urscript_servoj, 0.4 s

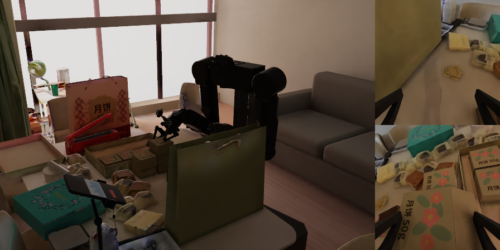R joints 8 1 11 -130 -6 -24 61, 470 -166 156, 85 7 -53, -11 -95 -30, 99. L joints -9 8 -24 123 -32 32 -59, 467 153 168, 85 31 -42, 34 -94 0, 99. Torso joints 80. Base. Camera 1539 1161 848, -65 -68 -34, -73 69 0
servoj([0.1473, 0.0167, 0.1936, -2.2725, -0.1024, -0.4125, 1.0684]) # right
rq_move(3) # right
servoj([-0.1517, 0.1337, -0.4160, 2.1514, -0.5500, 0.5643, -1.0233]) # left
rq_move(2) # left
set_torso([0.080])
set_base([0.000, 0.000, 0.0000])

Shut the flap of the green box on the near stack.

servoj([0.1108, 0.0165, 0.2412, -2.2753, 0.1257, -0.3984, 1.2032]) # right
